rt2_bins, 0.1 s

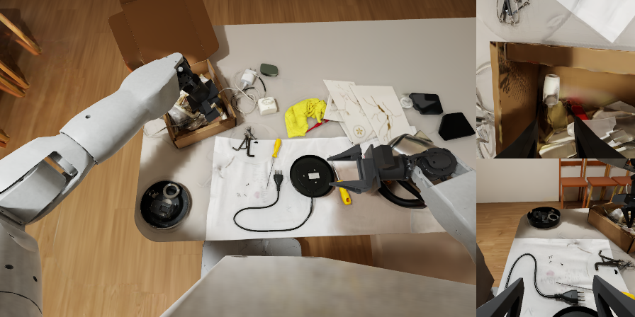R 330 -170 219, 0 97 -25, 100 0 0, 60. L 602 152 64, 1 -37 -93, -46 82 -33, 31. Base. Head 0 70. Camera 161 61 781, 34 1 -94, 1 -100 -1

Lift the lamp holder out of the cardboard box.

0 128 128 128 128 128 128 84 126 123 121 129 130 124 165 128 128 128 128 128
